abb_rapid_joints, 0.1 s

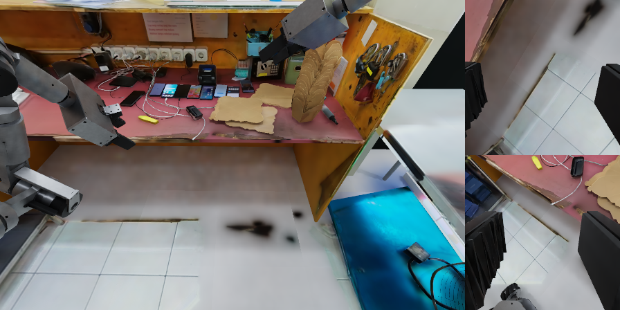R joints 46 51 -27 -57 147 49 -6, 721 -104 420, 35 66 -66, 65 -68 -33, 49. L joints 14 76 -81 -110 -37 133 3, 608 300 254, 43 -18 -88, -80 -53 -28, 72. Base. Head 0 45. Camera 172 -1 610, 70 0 -71, 0 -100 1
T_ROB_R: MoveAbsJ [46.0,51.1,-27.0,-57.4,147.2,49.4,-5.7], vmax, fine, tool0;
T_ROB_R: g_MoveTo 48.7;
T_ROB_L: MoveAbsJ [13.8,76.0,-81.1,-109.6,-37.4,132.7,3.5], vmax, fine, tool0;
T_ROB_L: g_MoveTo 71.9;
Set_base [0.0,0.0,0.0];
Set_head [0.0,45.0];

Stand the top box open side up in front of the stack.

T_ROB_R: g_MoveTo 47.6;
Set_base [10.0,-1.4,-0.4];
